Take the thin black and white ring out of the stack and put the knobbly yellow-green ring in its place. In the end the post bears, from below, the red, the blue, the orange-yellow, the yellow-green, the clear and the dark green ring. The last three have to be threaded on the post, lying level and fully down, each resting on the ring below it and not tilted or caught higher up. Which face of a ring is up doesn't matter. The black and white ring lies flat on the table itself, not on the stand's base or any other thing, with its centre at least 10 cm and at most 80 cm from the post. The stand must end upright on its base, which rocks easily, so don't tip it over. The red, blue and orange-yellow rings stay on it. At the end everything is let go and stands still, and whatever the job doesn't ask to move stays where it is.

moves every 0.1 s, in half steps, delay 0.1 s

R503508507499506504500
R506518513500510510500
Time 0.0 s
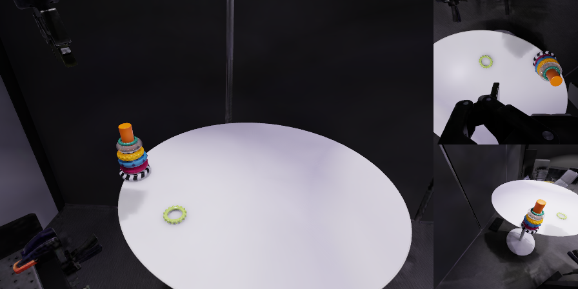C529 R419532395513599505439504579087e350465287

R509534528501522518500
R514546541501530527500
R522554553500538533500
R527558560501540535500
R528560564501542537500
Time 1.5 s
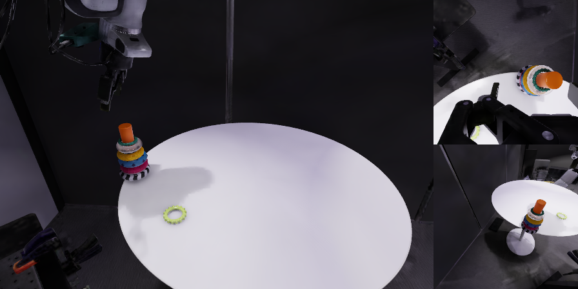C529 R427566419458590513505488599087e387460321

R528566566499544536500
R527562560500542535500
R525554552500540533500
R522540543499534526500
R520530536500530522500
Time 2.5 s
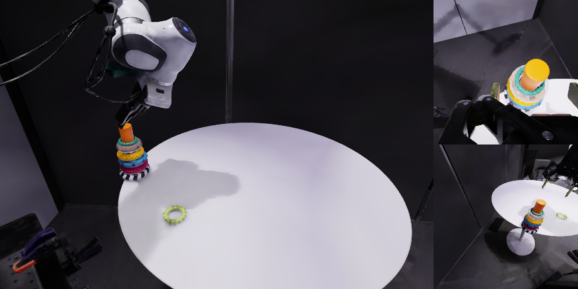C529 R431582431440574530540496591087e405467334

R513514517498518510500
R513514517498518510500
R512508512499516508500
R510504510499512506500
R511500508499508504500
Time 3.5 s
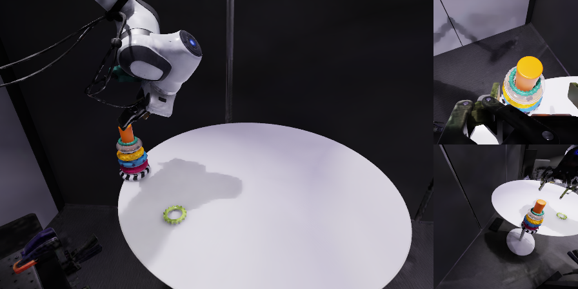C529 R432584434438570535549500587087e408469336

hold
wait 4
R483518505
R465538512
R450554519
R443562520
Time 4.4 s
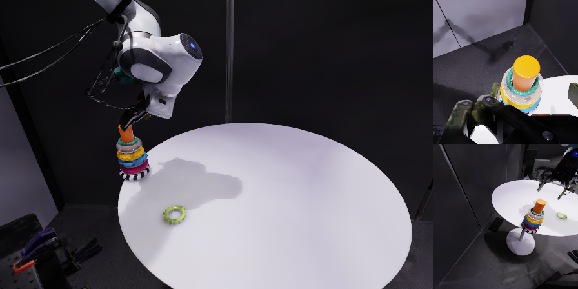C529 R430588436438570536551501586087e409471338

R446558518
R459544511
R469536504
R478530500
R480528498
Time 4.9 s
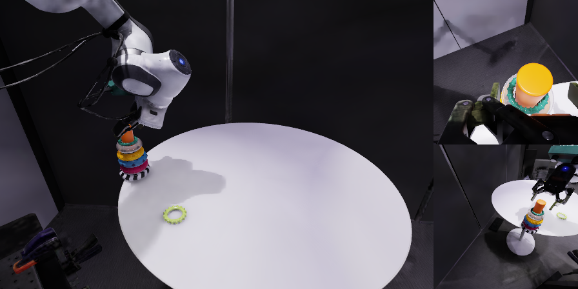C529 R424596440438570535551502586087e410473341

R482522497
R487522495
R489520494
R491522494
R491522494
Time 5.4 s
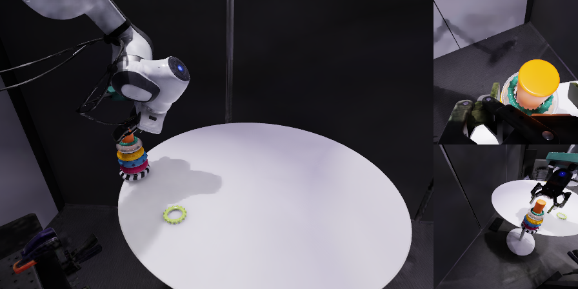C529 R423599440438570535551502586087e411474343

R491516496503496496500
R492508499505496497500
R492504500505496497500
R492500500505496497500
R492502499503496496500
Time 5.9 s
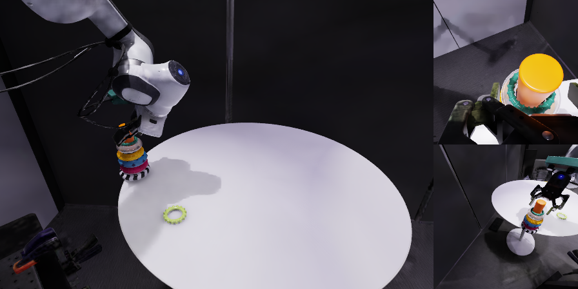C529 R423601440438570536552502586087e412475344

R492502499503496496500
R490502498503494496500
R490502498503494496500
R493500497502496498460
R495500495502498498460
R497500495500498498460
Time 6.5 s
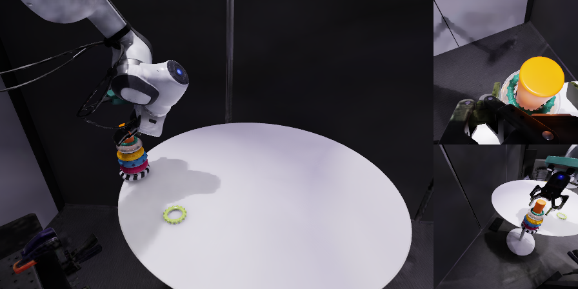C529 R422602440438570535550500587079e412475344

R499500496500500500460
R499498496500500500460
R499498496500500500460
R499498496500500500460
R499498496
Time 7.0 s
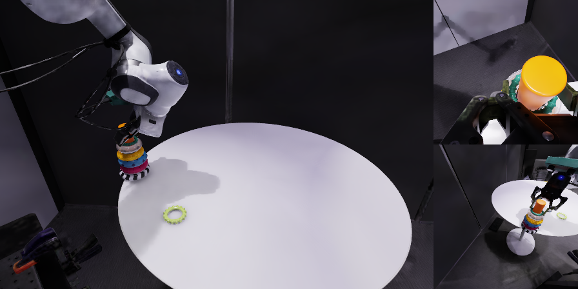C529 R422602440438570535550500587064e412475344

hold
hold
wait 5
R500476500
R500454498
R500422498
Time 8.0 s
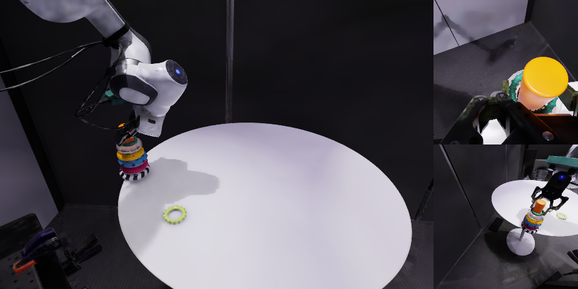C529 R422600440439571536550499587064e410474342

R497398495
R499384494
R502382490495500503490
R532414492493500503490
R560448497491500502490
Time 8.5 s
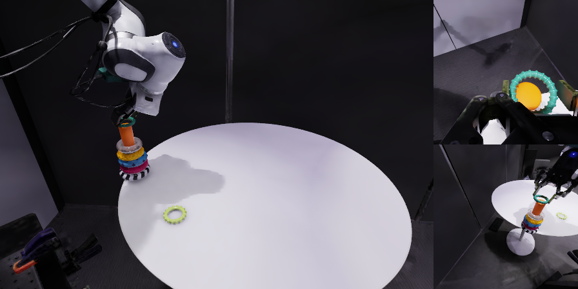C529 R423583441440570538550496587064e405469337

R581476503491500504490
R593502512493498507490
R598520519493498507490
R603532524493496507490
R575532522493496507490
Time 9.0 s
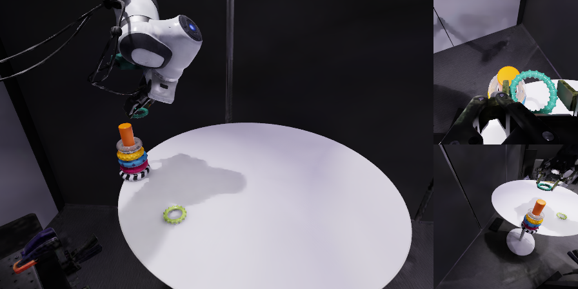C529 R436578441441571539551495586064e408470336

R557552519493496507490
R544574516493496507490
R540592514493496505490
R534576513493496505490
R532584512496496501490
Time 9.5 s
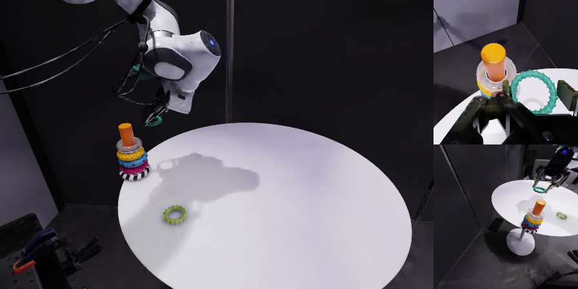C529 R444587443439570538551498586064e416477342

R528592512
R527604509
R523588508
R522592510
R522596512
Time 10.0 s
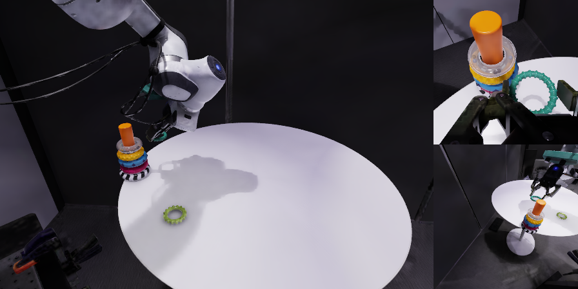C529 R447600443439570537551499586064e422484346

R524606513
R520588512
R518594512
R518592514
R518592514
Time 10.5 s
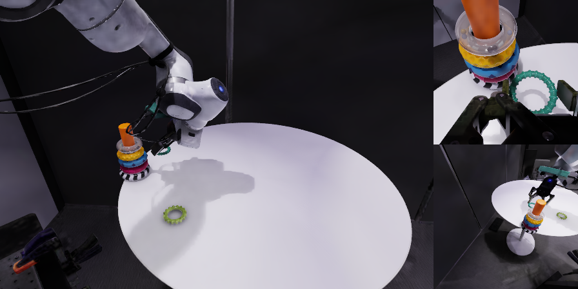C529 R448614443439570537551499586064e427491350

R516584513
R514576513
R512566512
R510558512
R510552512
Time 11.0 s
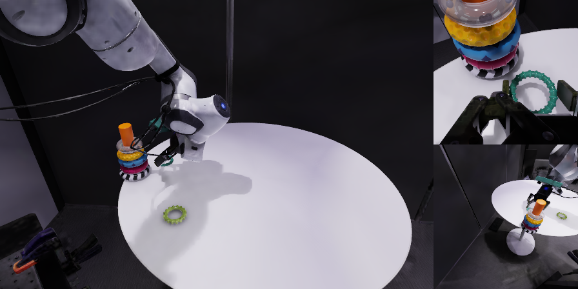C529 R449626443439570537551499586064e431498352

R508548512
R508540512
R508538510
R506540509
R507542507
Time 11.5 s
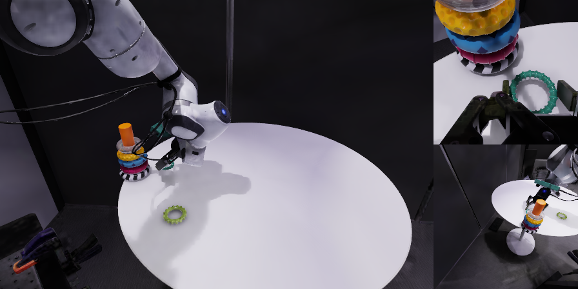C529 R450629444439570537551499586064e432501354

R507540507
R507536507
R506530509
R506526509
R507524507
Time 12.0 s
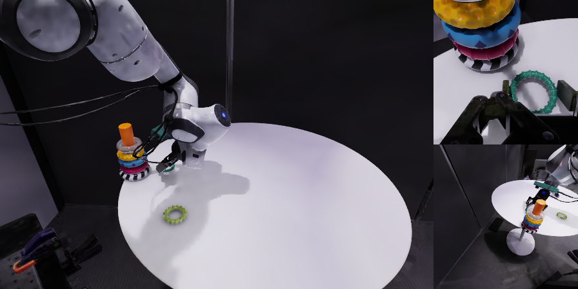C529 R450631444439570537551499586064e433503354

R505522505
R504518501
R504512499
R502504498
hold
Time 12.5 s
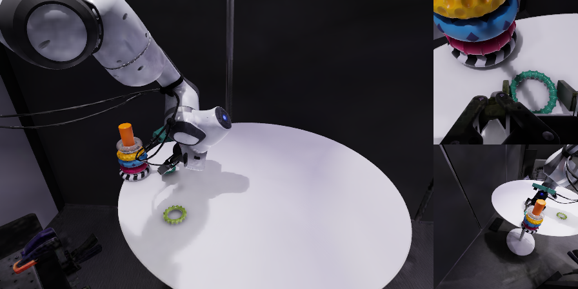C529 R451634445439570536550499587064e433505355

R499500496
R499500496
R499500496
R499500496
R499500496
R499500496
R497500495
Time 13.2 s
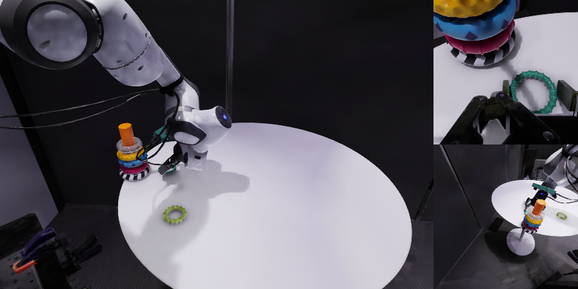C529 R451634445439571536550499587064e433505356

R497500495
R497500495
R497500495
R497500495
R497500495
R497500495
R496500497
R496500497500500502514
R498500498500500502511
R498500498500500500511
R498498502500500500505
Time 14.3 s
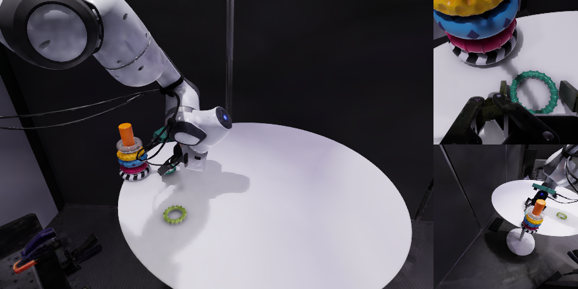C529 R451635444439571535550500587072e433506356

R499492508
R500490508
R500490508
R503490507
R503490507
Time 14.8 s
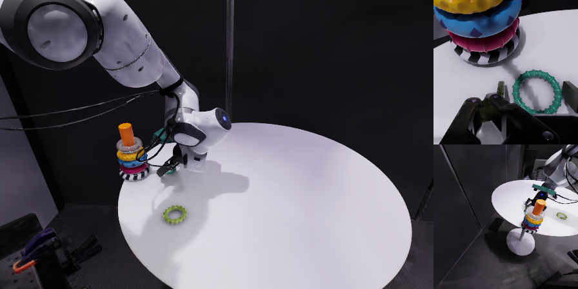C529 R450635444438571535549500587075e433506356

R503492507
R501494504
R500476502502500500512
R498458502500500502512
R498422491500500502510
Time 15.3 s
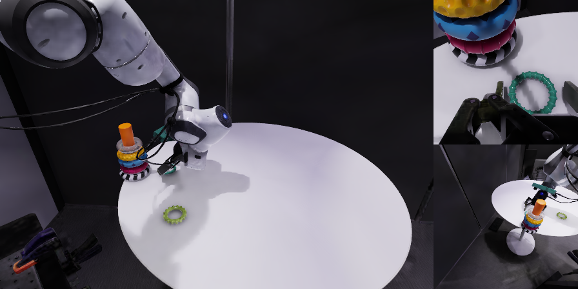C529 R451633445439571535549499587087e432503355

R498392479
R484376458
R471368439
R437382433
R408394436
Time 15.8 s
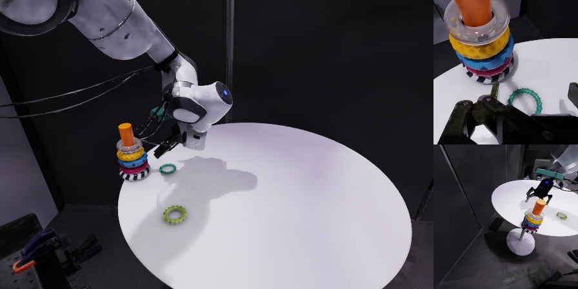C529 R450614444438570536549499587087e428493351

R398420448
R404442459
R423460467
R444474475500506498500
R459484482501506496500
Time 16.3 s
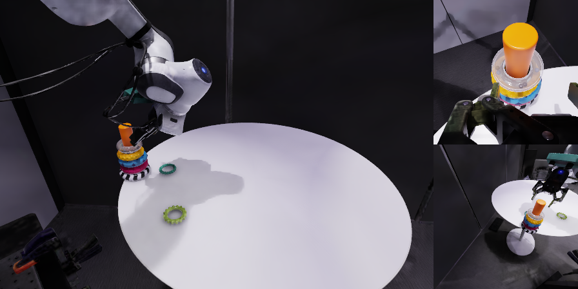C529 R434599437436570533547501588087e417478343

R470488488503506496500
R475490493503506496500
R480492496503506496500
R482492497503506496500
R484492499503506496500
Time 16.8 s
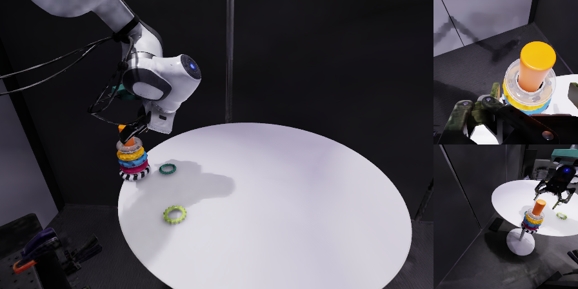C529 R429597435436570533547502588087e413474341

R484492499503506496500
R486494499503506496500
R492496500503506496500
R496498501503506496500
R500500502503506496500
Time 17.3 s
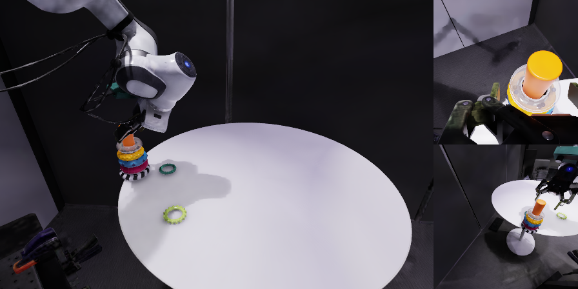C529 R426595435436569534548501588087e411473340

R501502504503504496500
R501502504503504496500
R501502504503504496500
hold
hold
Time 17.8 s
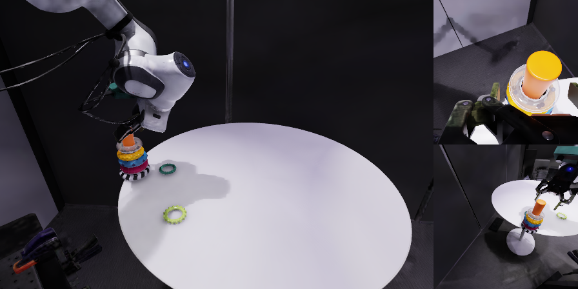C529 R426596435437570535549501587087e411472340

hold
hold
hold
hold
hold
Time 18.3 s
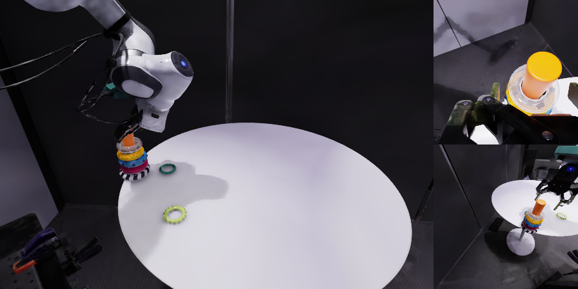C529 R426595435438570535550500587087e410472339

hold
R492516511
R483530523
R476540530
R475546534
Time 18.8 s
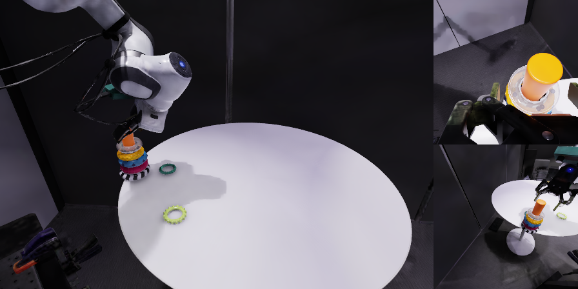C529 R425596436439570536550499587087e410472340

R480544533
R491534525
R500522520
R507512518
R509506518
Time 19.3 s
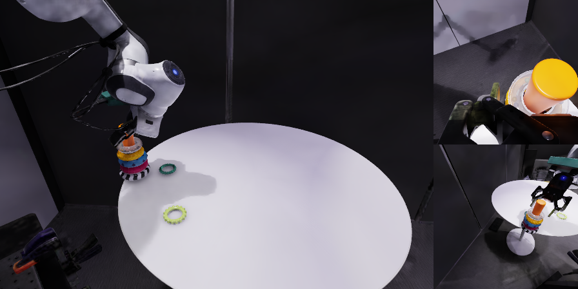C529 R421602438439571535549500587087e411474343

R507506516
R506506513
R502516509
R501520506
R500522502
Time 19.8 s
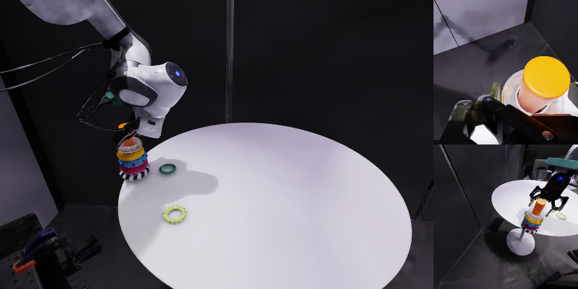C529 R422603440438570536550499587087e412476344

R500516502
R500514500
R500512500
R500514500
R500516498
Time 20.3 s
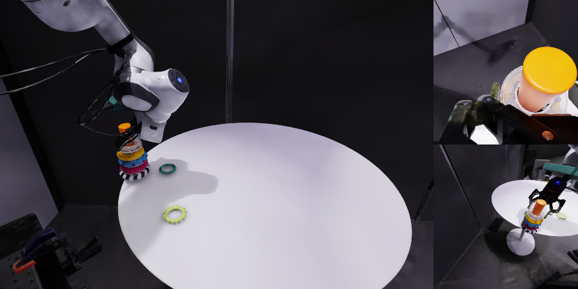C529 R422606441438570535549500587087e414478346

R498512500
R498506500
hold
hold
hold
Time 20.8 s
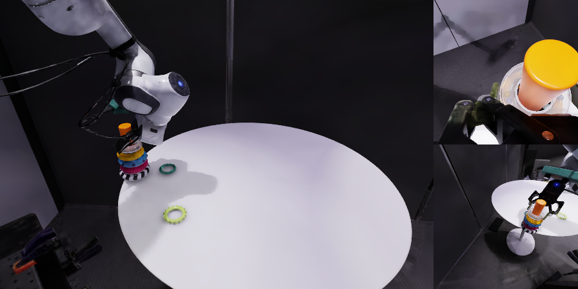C529 R422608441438570535549500587087e415479346

hold
hold
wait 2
R499498496498500498460
R499498496498500498460
R499498496498500498460
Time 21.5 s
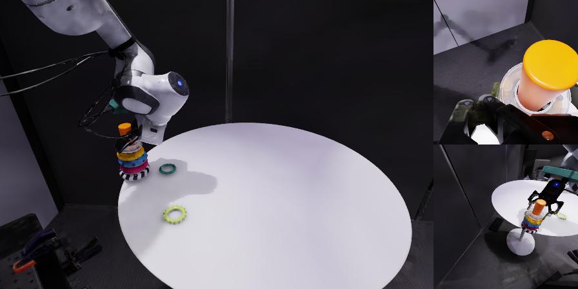C529 R422608441438570536549500587085e415479346

R499498496498500500460
R499498494498500500460
R499498494
R499498494
R499498494
R501498496
R499478496
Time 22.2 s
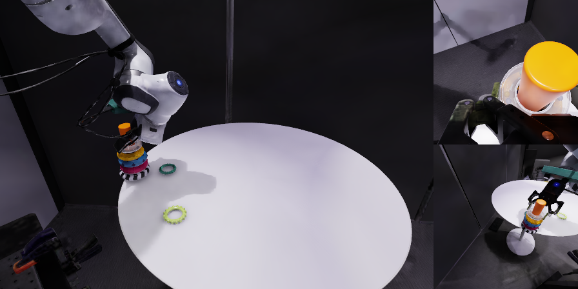C529 R422608441438570536549499587085e414478346

R497456493
R497426493
R493404493
R494390491
R494384489
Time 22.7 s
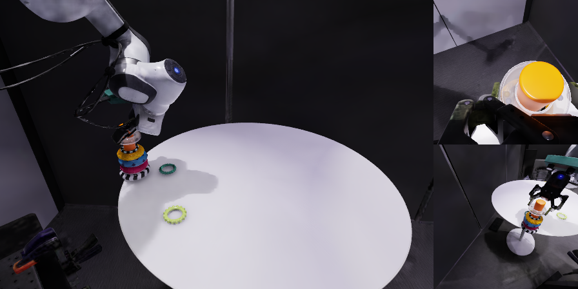C529 R422599442439571536550498587085e411474343

R502390478
R510396469
R531430447
R546462429
R557486417
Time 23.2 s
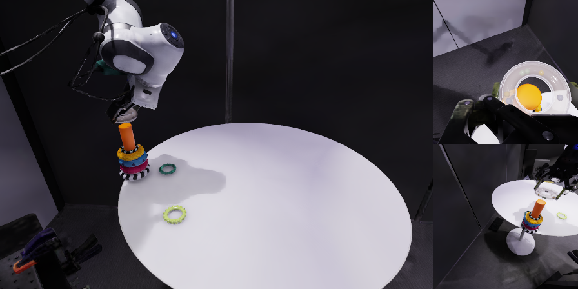C529 R424580439440571537550498587085e403467335

R559512416
R558526419
R553536427501496504490
R539556442501494504490
R528574459501494504490
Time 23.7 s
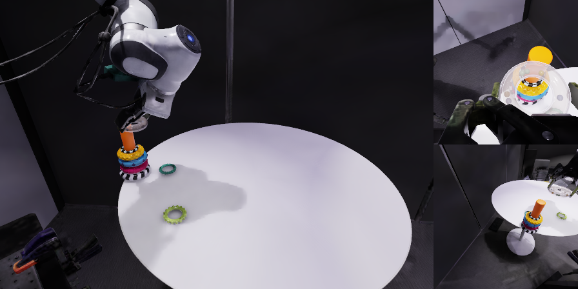C529 R436584423441572537552500585085e405467332

R522590472501492504490
R520604481502494502490
R523610488502494500490
R522612490
R519582496
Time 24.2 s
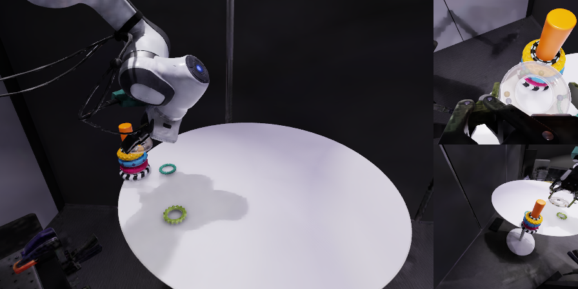C529 R437598418440572535551501586085e411470334

R521580498
R524582501506498503490
R528594503506498503490
R525574507506498503490
R524580511507500503490
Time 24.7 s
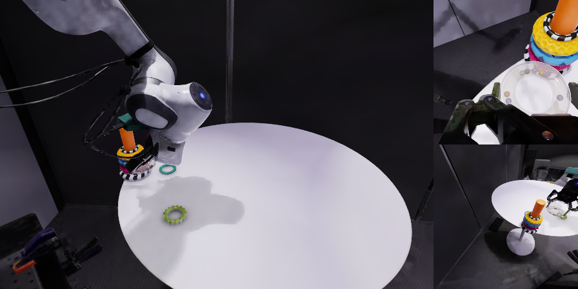C529 R439612415439572533550502587085e418476338

R522578512507500503490
R522578512508500501490
R520572512508500501490
R518564514507500503490
R517554516506500503490
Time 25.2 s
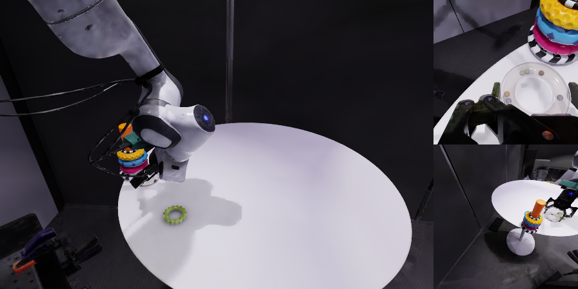C529 R440625413439572533550502587085e424483342

R517548517506500503490
R517542517506500501490
R515538517508500501490
R513536517508500501490
R511534516507500503490
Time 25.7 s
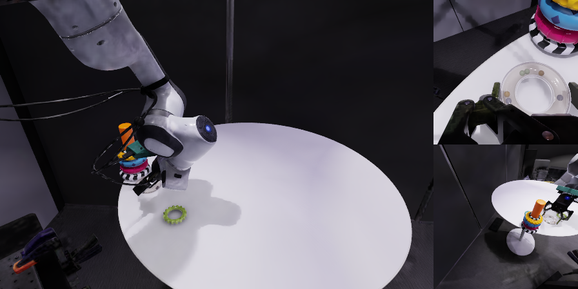C529 R441630413439572533550502587085e427486344

R511534516506500503490
R511530516506500503490
R512524514506500501490
R512520514506500501490
R510516514506500501490
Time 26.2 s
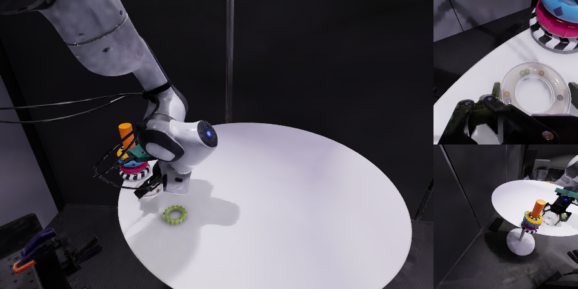C529 R441633414439572533550502587085e429489345

R510516514506500501490
R510516514506500501490
R508514512506500501490
R506512509
R503506507
